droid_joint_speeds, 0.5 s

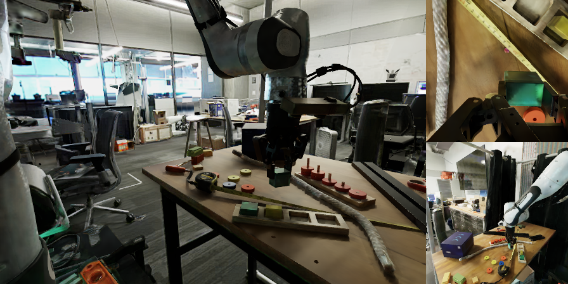R joints -4 7 2 -134 0 139 -72, 504 -18 72, -3 -2 -100, -94 34 3, 38. Camera 62 -300 259, 63 75 -21, 76 -65 -2

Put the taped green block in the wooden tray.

[-0.10, -0.01, -0.12, 0.00, 0.01, -0.01, 0.21, 1.00]
